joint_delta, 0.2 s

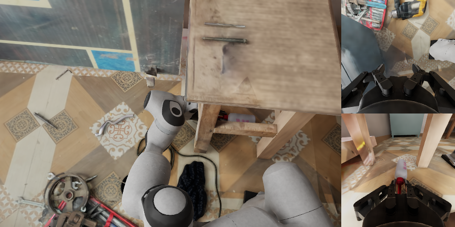R joints 32 77 -63 -125 24 113 68, 191 -630 44, -88 -18 -45, -20 98 0, 23. L joints -1 -42 -1 -153 1 114 45, 335 271 327, 4 2 -100, -100 5 -3, 85. Camera 301 -171 1057, 9 -39 -92, -98 -22 0

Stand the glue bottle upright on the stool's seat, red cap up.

R522493476532475480490477
